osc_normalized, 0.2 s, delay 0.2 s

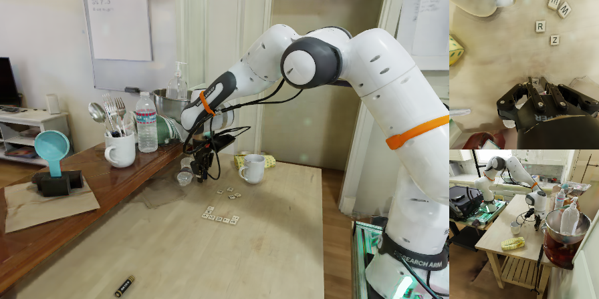R 647 -205 18, -1 1 -100, 7 100 1, 31. Camera 209 639 517, 36 -86 -37, -92 -40 4

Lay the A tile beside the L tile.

[-0.001, -0.005, -0.028, 0.002, 0.006, 0.001, 0.30]
